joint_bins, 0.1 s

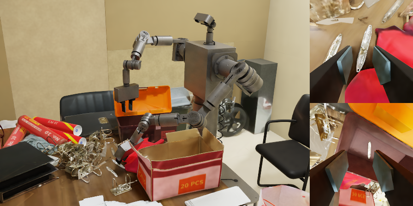R joints 4 98 133 56 125 -55 -58, 458 -161 203, 0 0 -100, -94 -33 0, 41. L joints -131 -93 144 -47 -43 46 21, 582 152 41, 31 -45 -84, -82 -58 0, 33. Camera 942 1680 934, -32 -88 -34, -94 34 0

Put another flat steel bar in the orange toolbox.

128 128 128 128 128 128 128 122 124 125 131 142 118 121 137 103
